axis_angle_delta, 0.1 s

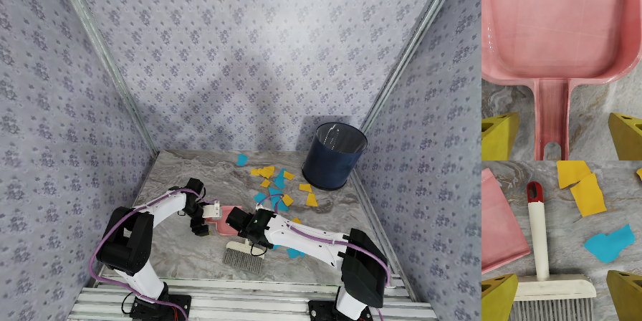R 227 -28 93, 35 -6 -94, -29 -96 -5, 78. L 296 186 30, 1 -32 -95, -99 -13 3, 78. Camera -65 9 831, 68 4 -73, 4 -100 -2

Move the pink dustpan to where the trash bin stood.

right position: -0.6 -0.6 -0.3; rotation: -0.79 0.36 0.50 4.0; gripper: 7.9
left position: 0.0 0.0 0.0; gripper: 7.9
